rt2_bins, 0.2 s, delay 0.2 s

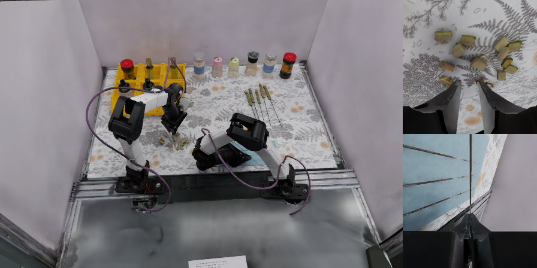R 137 -152 47, 54 -72 -43, 28 -33 90, 1. L 256 187 60, 16 -16 -97, -58 -81 4, 23. Camera -593 17 1155, 61 3 -79, 4 -100 0

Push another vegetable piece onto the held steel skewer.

0 128 128 128 128 128 128 255 126 131 122 128 129 136 192
